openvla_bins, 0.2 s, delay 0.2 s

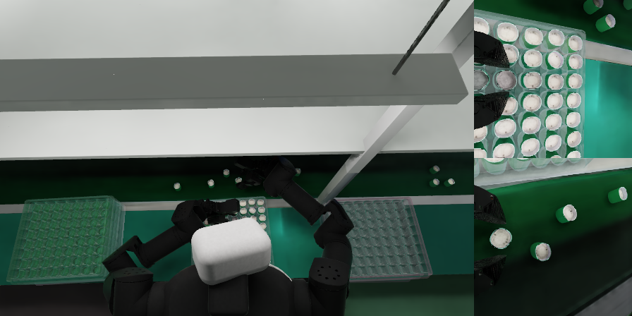R 10 100 1390, -49 23 84, 27 -88 40, 45. L -14 266 1300, 50 33 80, 7 91 -42, 34. Camera 1334, 0 -41 -91

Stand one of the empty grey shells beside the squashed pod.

128 128 129 128 128 128 127 127 127 127 128 128 128 92
